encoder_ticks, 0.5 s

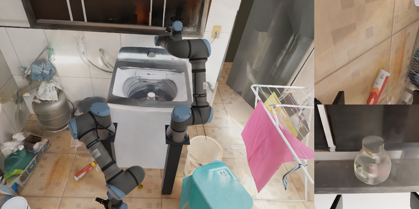R joints -78 -125 -74 -13 79 6, 909 -237 1184, 85 0 -53, 0 -100 1, 87. L joints 134 -208 -82 -32 78 62, -203 314 209, 41 68 -61, 2 66 75, 87. Camera -937 -41 1996, 73 -4 -68, 0 -100 6
1165,624,1207,1895,2952,2116,87,3573,-316,1119,1682,2934,2749,87

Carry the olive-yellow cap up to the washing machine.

1165,624,1207,1895,2952,2116,88,3887,-390,1193,1904,3061,2742,87
